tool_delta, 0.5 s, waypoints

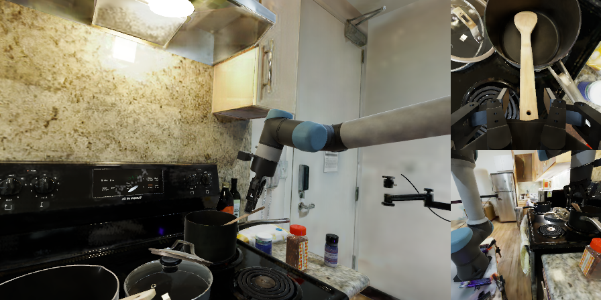R 87 162 710, -25 97 9, 32 -1 95, 47. Camera 332, 0 -1 100, 100 -5 0

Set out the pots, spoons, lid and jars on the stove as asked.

R499503537501499498458
